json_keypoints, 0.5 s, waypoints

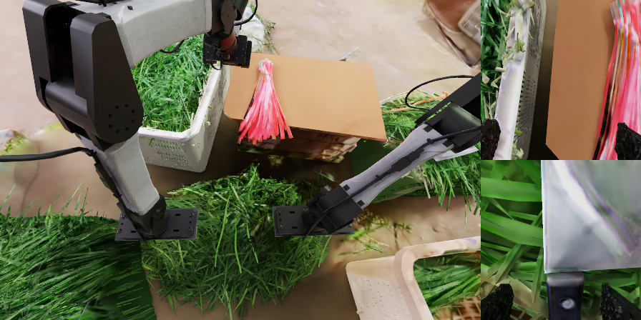R 251 -672 231, -9 -19 -98, -98 -17 12, 61. L 436 10 455, 57 -6 -82, -14 -99 -3, 79. Camera -83 -8 840, 44 -2 -90, -2 -100 0
{"right": {"points": [262.1, -648.8, 348.5, 290.8, -665.1, 226.2, 211.4, -678.8, 236.3]}, "left": {"points": [367.7, 16.5, 554.0, 428.4, -39.5, 453.7, 442.8, 58.8, 456.8]}}

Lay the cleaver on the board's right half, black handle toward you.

{"right": {"points": [261.9, -648.9, 348.5, 290.0, -665.4, 226.2, 211.6, -678.9, 236.4]}, "left": {"points": [353.5, 30.9, 587.5, 420.3, -30.0, 494.0, 436.2, 68.8, 494.6]}}
